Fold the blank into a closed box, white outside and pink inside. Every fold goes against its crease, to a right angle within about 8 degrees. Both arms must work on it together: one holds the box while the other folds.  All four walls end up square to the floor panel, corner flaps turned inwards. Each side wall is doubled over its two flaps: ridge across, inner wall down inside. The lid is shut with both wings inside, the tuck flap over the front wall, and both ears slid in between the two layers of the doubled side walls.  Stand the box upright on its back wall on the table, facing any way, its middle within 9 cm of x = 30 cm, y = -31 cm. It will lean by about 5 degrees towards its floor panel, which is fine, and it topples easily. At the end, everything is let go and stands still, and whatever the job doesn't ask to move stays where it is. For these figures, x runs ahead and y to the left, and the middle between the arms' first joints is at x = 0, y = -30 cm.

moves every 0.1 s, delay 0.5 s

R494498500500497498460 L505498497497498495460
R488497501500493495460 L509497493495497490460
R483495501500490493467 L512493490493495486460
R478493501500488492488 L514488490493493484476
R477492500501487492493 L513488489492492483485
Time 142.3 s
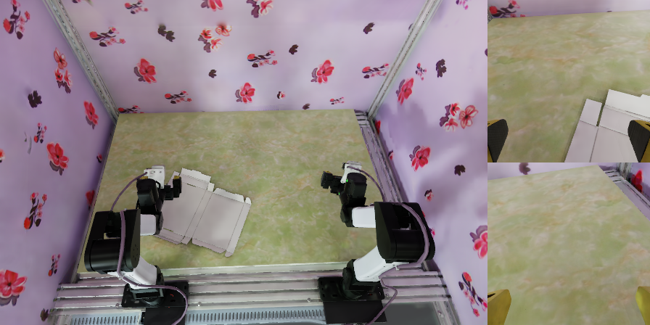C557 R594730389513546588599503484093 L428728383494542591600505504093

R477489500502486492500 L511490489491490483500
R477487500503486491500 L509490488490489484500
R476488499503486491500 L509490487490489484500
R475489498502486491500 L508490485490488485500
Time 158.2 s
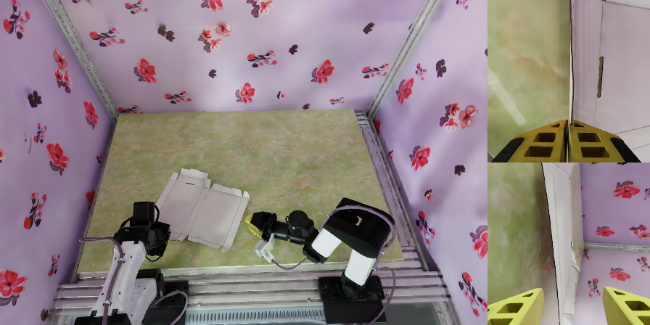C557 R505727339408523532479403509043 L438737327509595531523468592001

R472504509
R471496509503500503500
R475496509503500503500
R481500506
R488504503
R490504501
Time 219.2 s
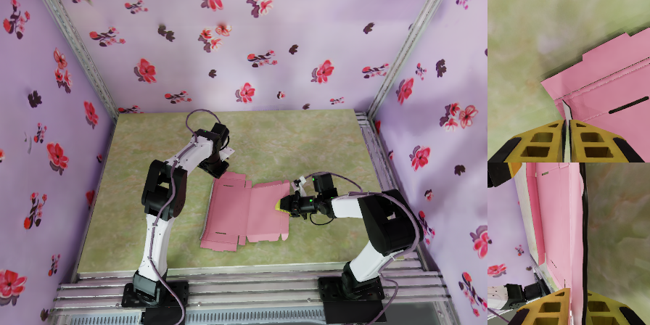C557 R531734355412547509547588494002 L476739391503600509580503439004

L503509491496530499500
L504509490495529499500
L504509489495529499500
L504509488495529500500
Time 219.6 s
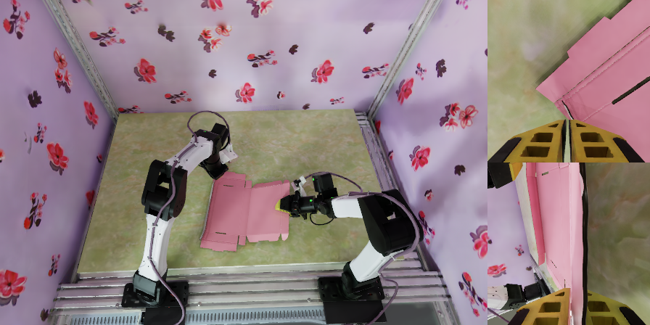C557 R531734355412547509547588494002 L476739391503600509561505421004

L503509487494529500500
L503509487494529500500
L502509486494529500500
L502509485493529500500
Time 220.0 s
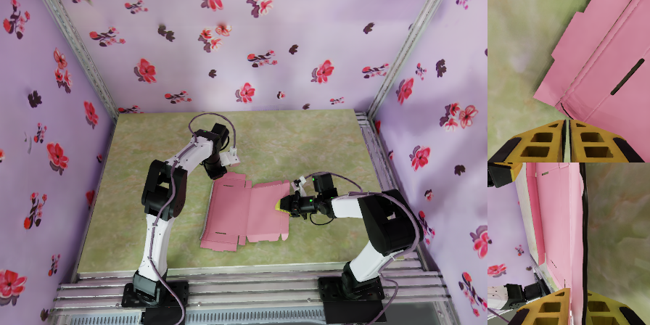C557 R531734355412547509547588494002 L476739391504600508539506408004

L502509484493529500500
L501509482492529500500
L501509482492530500500
L501509481492531500500
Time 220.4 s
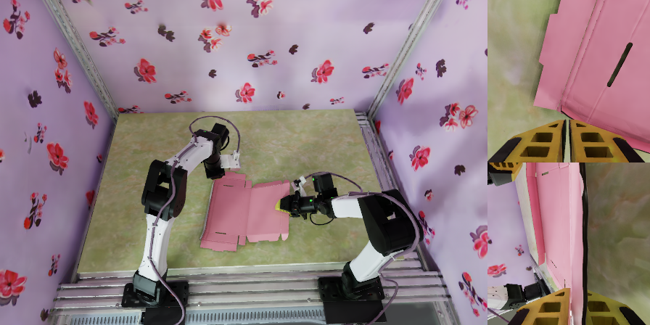C557 R531734355412547509547588494002 L476739391504600508515508401004

L501509480492532500500
L501509481492524500500
L501509482492516500500
L501509482491510499500
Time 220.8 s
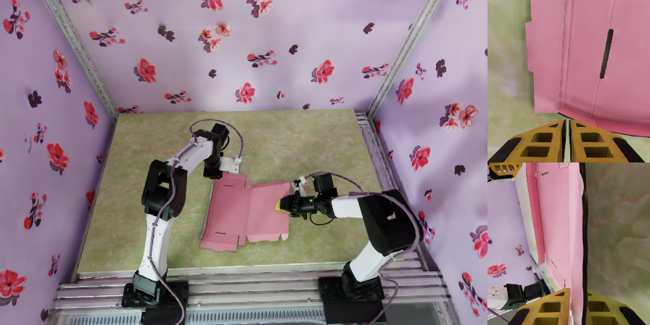C557 R531734355412547509547588494002 L476739390504600508491508401004

L501509482491507499500
L501509482491505499500
L501509483491504499500
L500509485492503500500
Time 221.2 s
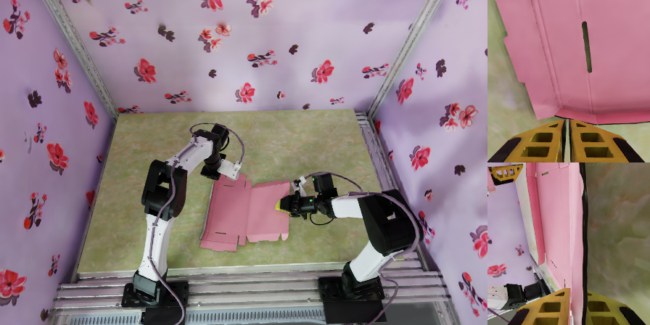C557 R531734355412547509547588494002 L476739390504600507469508405004

L500508488494502500500
L500507492496501500500
L500505496
L500503498
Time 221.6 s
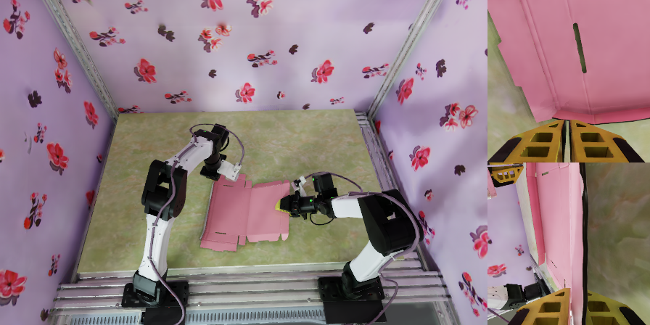C557 R531734355412547509547588494002 L477740389505600505465506406004

L500503498
L500503498
L500503498
L500503498
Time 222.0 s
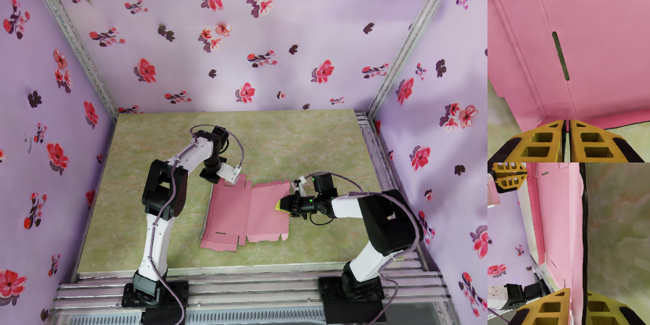C557 R531734355412547509547588494002 L477741386506600500463502407004

L500503498
L500492498
L500481498
L500481498
L500482498
L500484503501492500524
L502484510504484499524
L502484514505477499514
L502484516506472499500
L502483517506470499500
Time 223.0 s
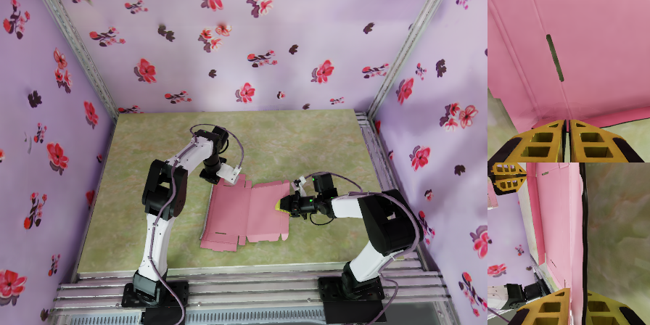C557 R531734355412547509547588494002 L476740384505600496463498407004

L502483518507469499500
L502483519507469499500
L502483520508469499500
L502483521508468499500
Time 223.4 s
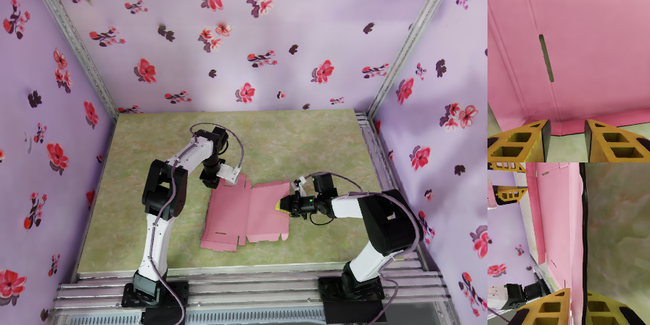C557 R531734355412547509547588494002 L476740383505600494478495403028

L502483522509468499500
L502483523509468499500
L502483524510468500500
L502483525510468500500
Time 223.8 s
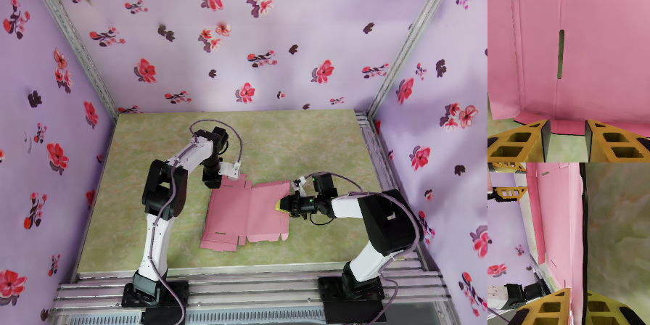C557 R531734355412547509547588494002 L476740382505600494504494400028

L501483526511468500500
L501482527511468500500
L501482527512468500500
L500482527512468501500
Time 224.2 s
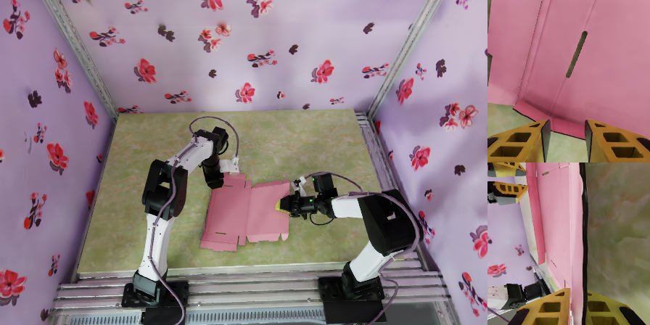C557 R531734355412547509547588494002 L476740382505600494532492405028

L500482528512468501500
L500482528512468502500
L500482528512469502500
L500482529512469502500
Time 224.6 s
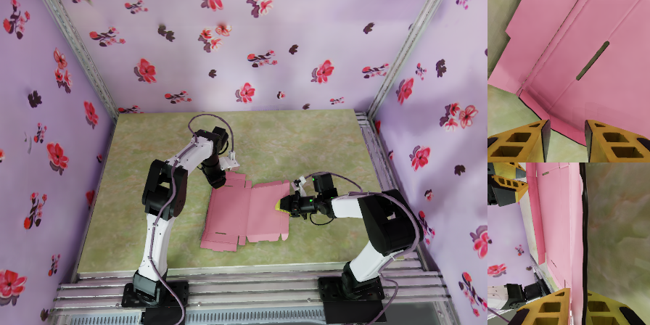C557 R531734355412547509547588494002 L476740382506600494557492418028

L500482529512469502500
L500482528512476502500
L500482527512484502500
L500482526512491502500
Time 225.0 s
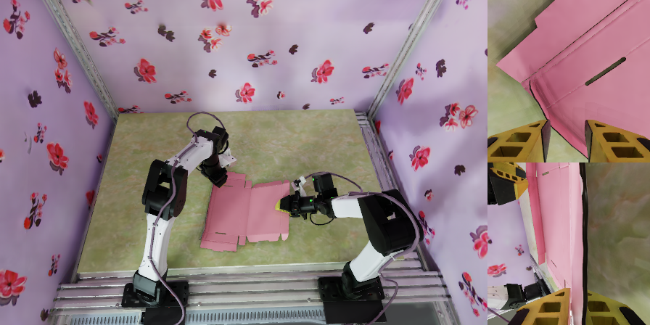C557 R531734355412547509547588494002 L477740383505600495577493437028

L500482525512494501500
L500482524512496502500
L500482524512497502500
L501484522511498501500
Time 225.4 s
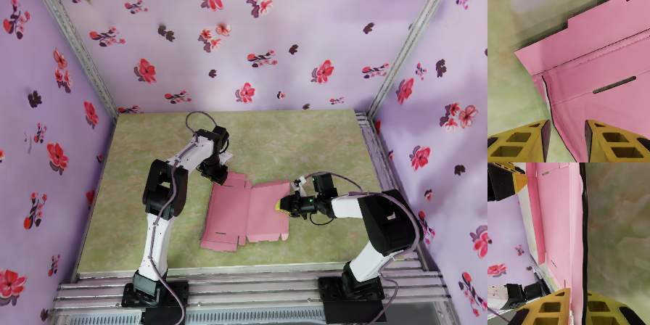C557 R531734355412547509547588494002 L477740384505600496589494456028

L501488516509499500500
L500492510506499500500
L500493505503500500500
L501493503
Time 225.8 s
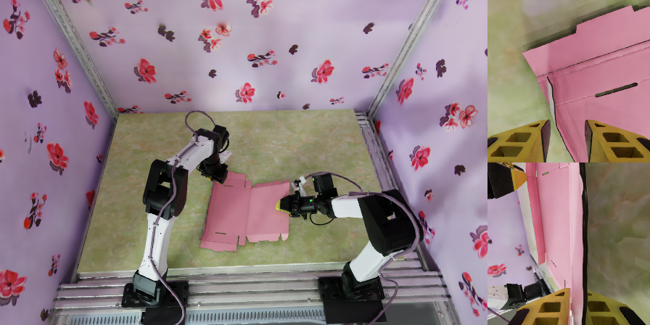C557 R531734355412547509547588494002 L476739386504600499591496459028

L501493501
L501494500
L500496498
L500496498
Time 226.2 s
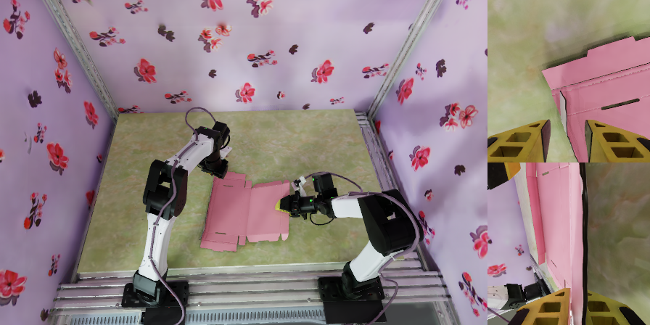C557 R531734355412547509547588494002 L476738390502600505592500460028

L500497498
L500497498
L500497498
L500497498
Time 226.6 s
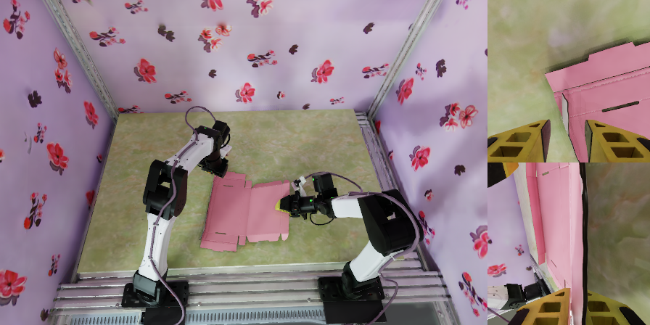C557 R531734355412547509547588494002 L477737391502600507592500460028

L500497498
L500498498
L500499498
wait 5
L500507500
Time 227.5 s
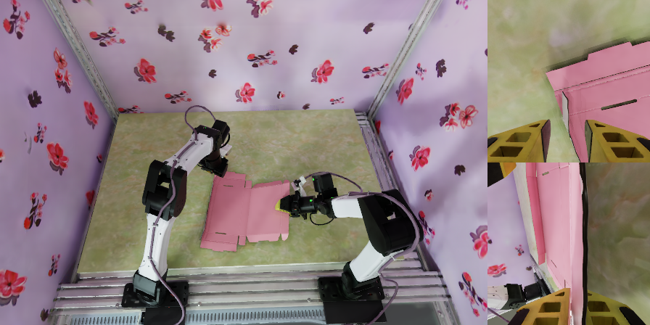C557 R531734355412547509547588494002 L476736390502600507592500460028

L500513500
L500517500
L500517500
L500518501
L500518502
L500521502
L499522501
L499523501
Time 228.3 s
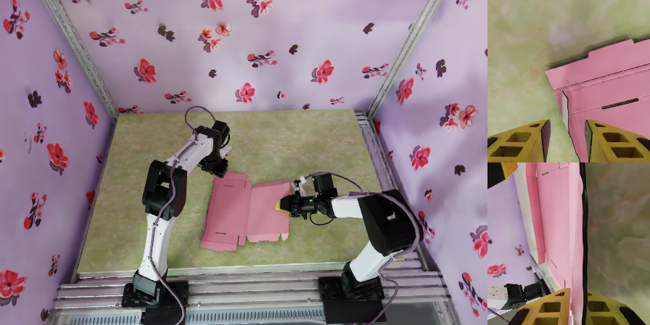C557 R531734355412547509547588494002 L476737390502600506592500460028

L499522501
L499520501
L499518501
L499518501
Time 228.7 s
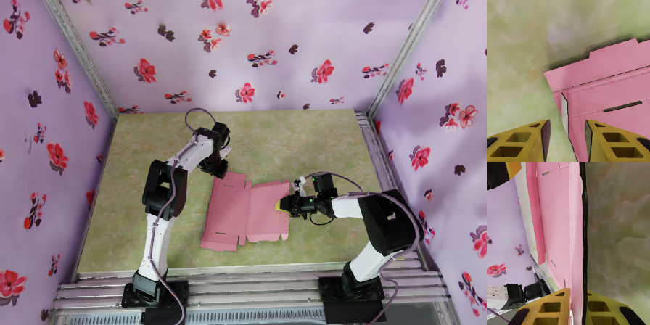C557 R531734355412547509547588494002 L476738390502600507592500460028

L499518500
L499518500
L499517499
L499515499
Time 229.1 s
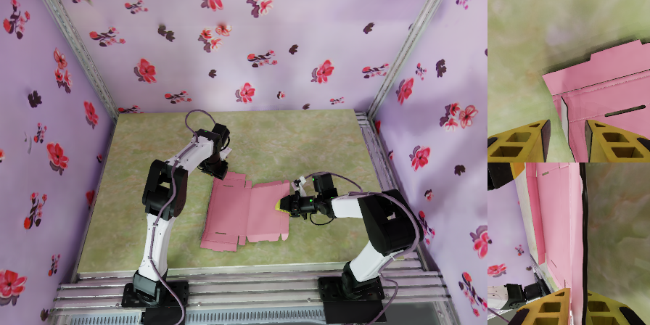C557 R531734355412547509547588494002 L476740390503600507592500460028

L498513499
L498510498
L499504498
hold
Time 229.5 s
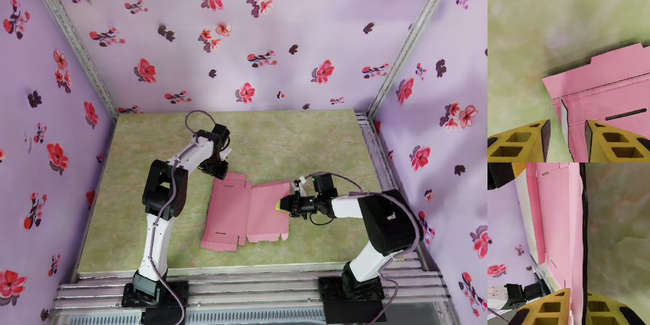C557 R531734355412547509547588494002 L476741391503600508592501460028

hold
hold
L499499501501499500479
L498499501501499500479
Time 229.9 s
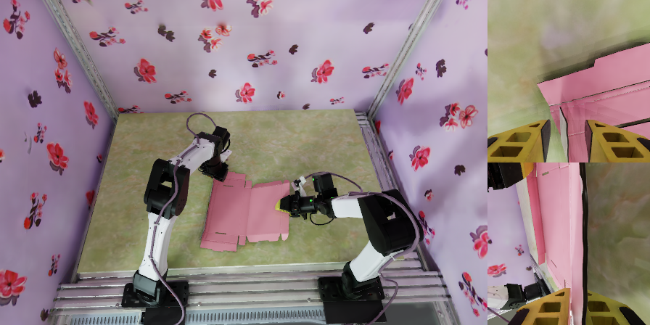C557 R531734355412547509547588494002 L476744390502600506592500460028

L497499501500498500490
L497499500
L498499500500500499500
L498499500500502499500
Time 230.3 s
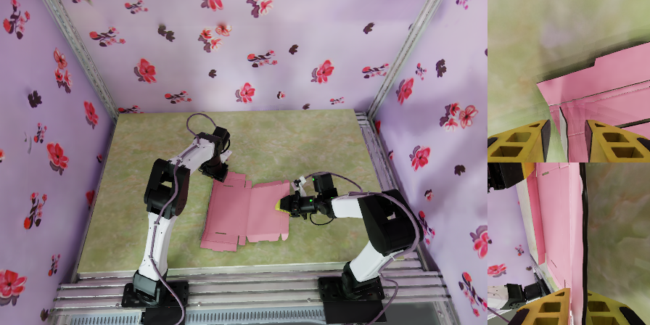C557 R531734355412547509547588494002 L476744390502600506592500460017

L497499500500503499500
L497499499500504499500
L496499499500505499500
L496498500500505499500
L498496500500511499500
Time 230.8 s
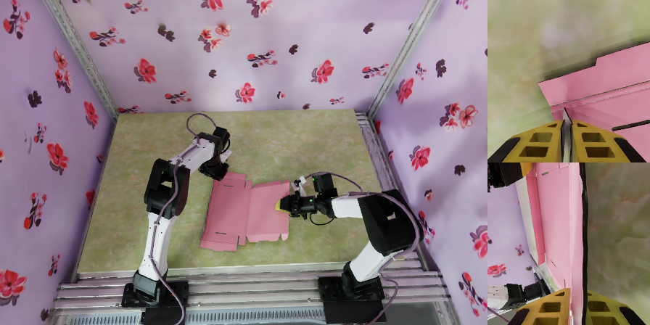C557 R531734355412547509547588494002 L476744390502600506591501459005

L499495500501517499500
L500495499501521499500
L501495499500524499500
L502494499500525499500
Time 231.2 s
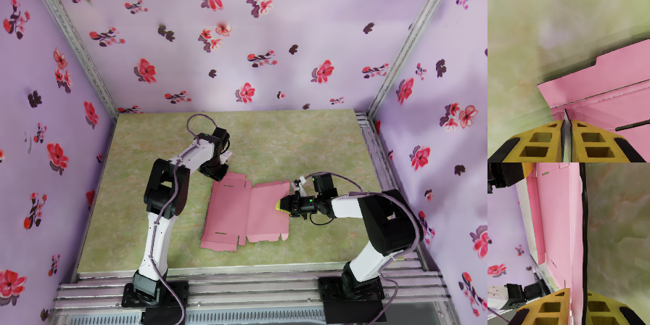C557 R531734355412547509547588494002 L476745390502600506589501455005

L502493499500525499500
L502493498500526499500
L502493498500526499500
L502494497500526499500
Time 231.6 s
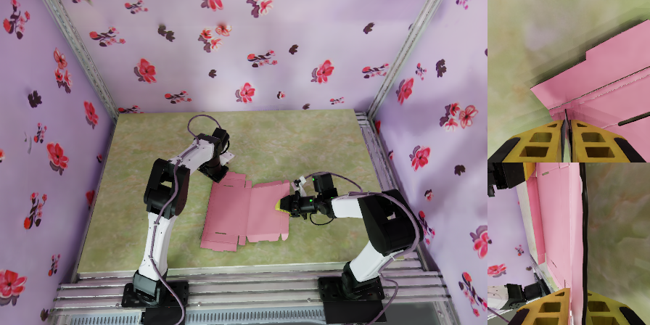C557 R531734355412547509547588494002 L476746390502600506580502439005

L502493497501526499500
L502493497501527500500
L501494497501527500500
L501494496501527500500
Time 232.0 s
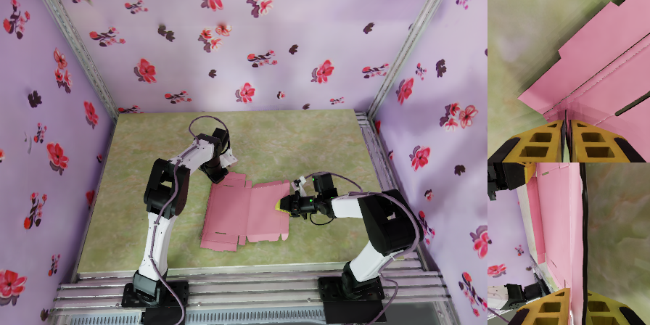C557 R531734355412547509547588494002 L476746389504600505562501422005

L500494496501526500500
L500494496501526501500
L500494497501526501500
L499494497501526501500
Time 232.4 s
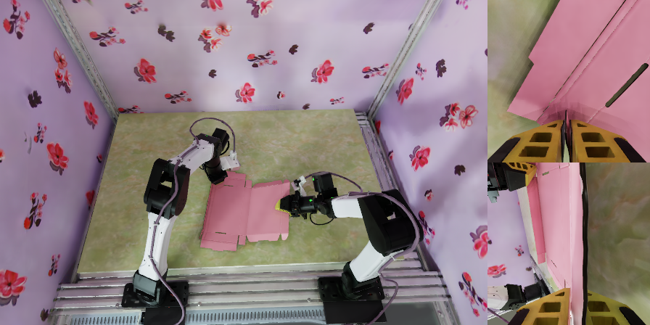C557 R531734355412547509547588494002 L477746388505600503541501409005

L499493496501526501500
L499494496501524501500
L498494497501523501500
L498494497501522500500
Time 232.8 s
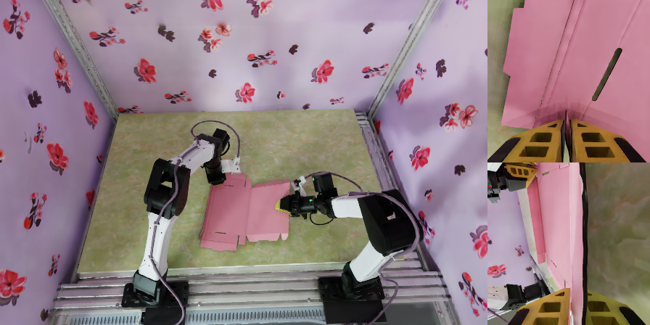C557 R531734355412547509547588494002 L478746387506600502517501402005

L498494497501522500500
L498494497501521500500
L497494497501521501500
L498494499501515500500
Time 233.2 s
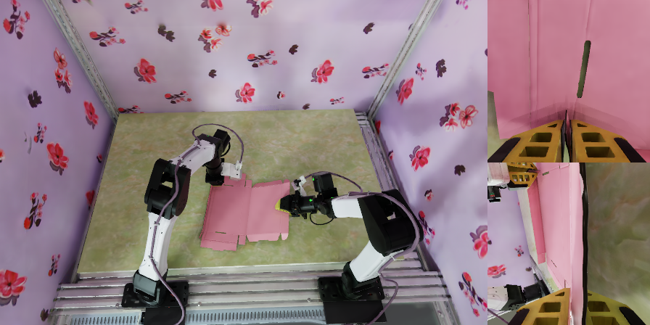C557 R531734355412547509547588494002 L478746386506600500494501400005

L498493500501510500500
L498494501502506500500
L498493501502504500500
L498494501
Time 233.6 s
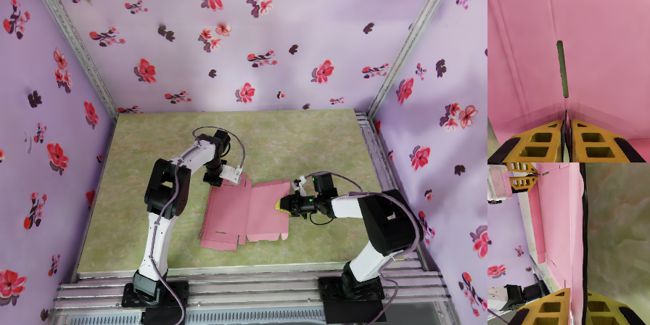C557 R531734355412547509547588494002 L478746385506600498474500403005

L498493501
L498494502
L498494502
L498494502
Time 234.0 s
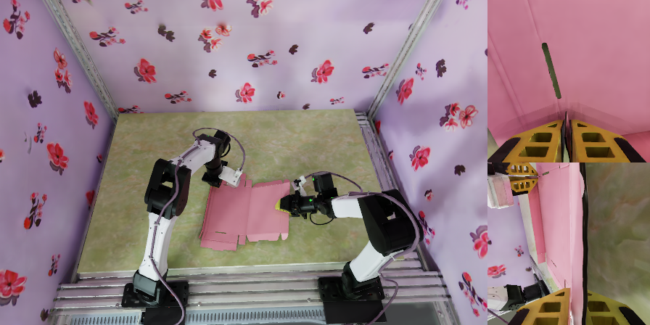C557 R531734355412547509547588494002 L478746385506600498467500405005

L499494502
L499494502
L499495502
L500495502
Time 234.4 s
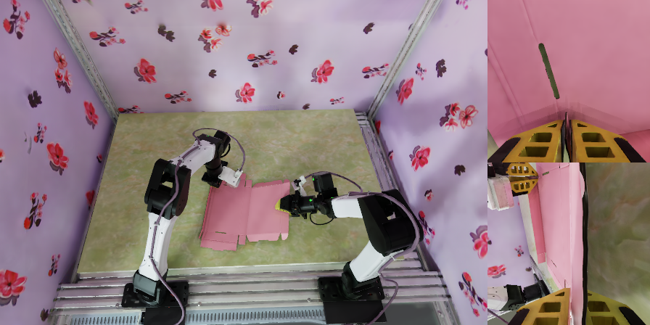C557 R531734355412547509547588494002 L478746385506600498465500406005

L500495502
L500496502
L500497502
L500498501
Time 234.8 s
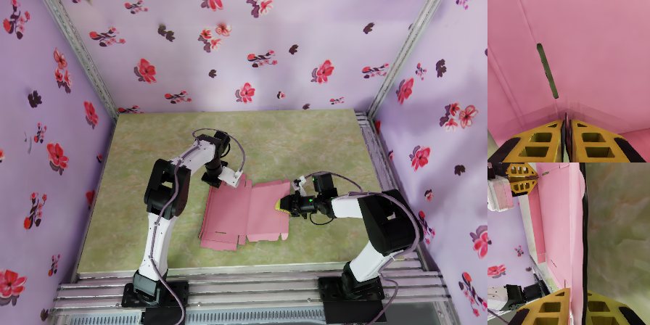C557 R531734355412547509547588494002 L478745385506600498464500407005

L500499501
hold
L500499501500497500511
L500499501500495500511
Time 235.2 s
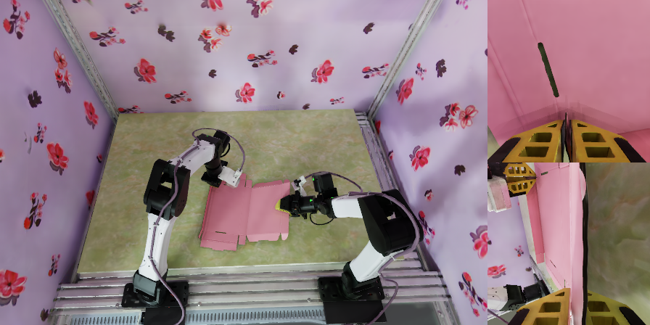C557 R531734355412547509547588494002 L478745385506600499464501407005

L500498501500493500507
R501500503 L501499500499493500500
R501500503 L502489499499492500500
R500500503 L502480498499492500500
R500500503 L502471498499491500500
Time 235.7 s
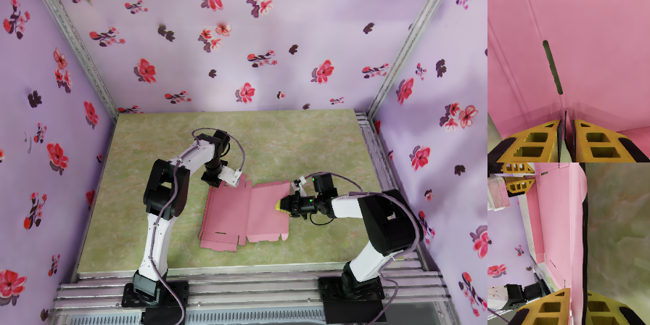C557 R531734355412547508546588493002 L477744385505600499466501406015

R500500503 L502465496498491500500
R500500503 L493470491497491499500
R500500503 L486480486495492498500
R500500503 L481488483494493498500
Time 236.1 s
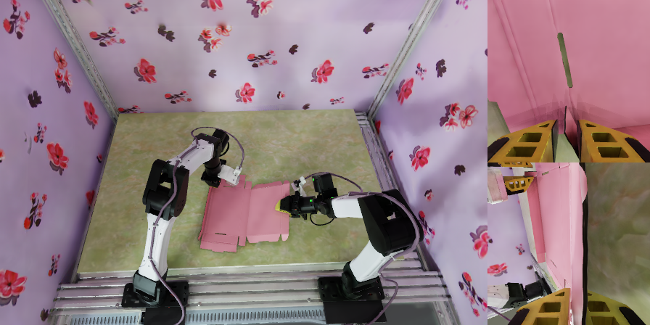C557 R531734354412547508546588493002 L477743386506600501473502404016

R500500502 L486498482492495498500
R500500503 L492503481491497497500
R501500503 L497505481491498497500
R501500503 L497504480491499496500
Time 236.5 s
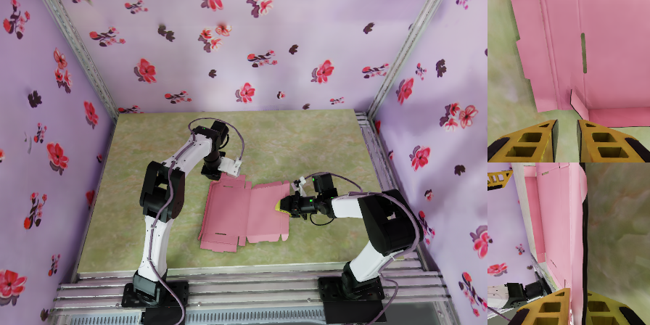C557 R531734354412547508546588493002 L476732388507600506481507402016

R500500502 L497501482492498496500
R500500502 L497500482493499496500
R500500502 L498501482493499496500
R500500502 L499502482493499496500
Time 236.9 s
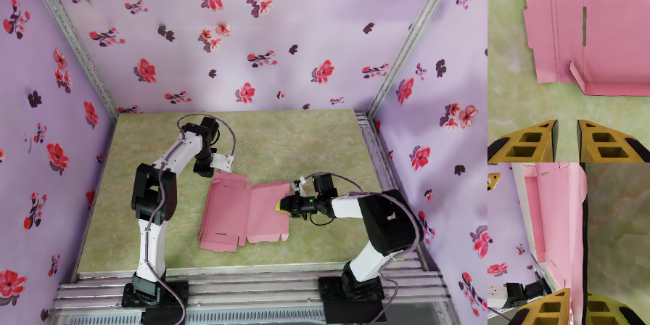C557 R531734354412547508546588493002 L470729387508600506486507401016

R500500502 L501504484493500496500
L503505486493500496500
L505506486493501497500
L506506486493501497500
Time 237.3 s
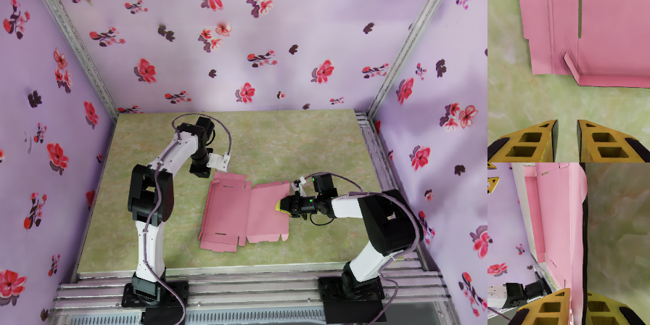C557 R531734355412547508546588493002 L468728386509599506489507401016

L506506486493501497500
L506507486493501497500
L505506487494501498500
L504505490495501499500
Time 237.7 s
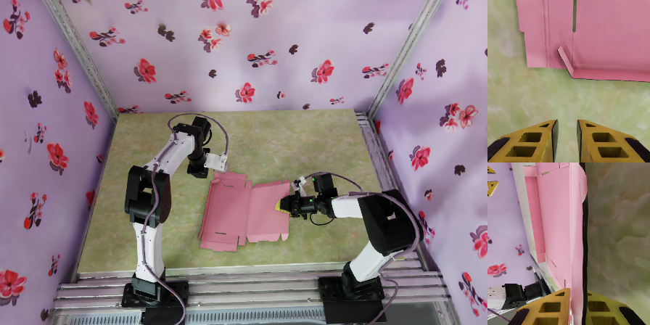C557 R531734355412547509547588494002 L466727386510599506490507401016

L503503494497501499500
L502502497
L501502499
L501503500
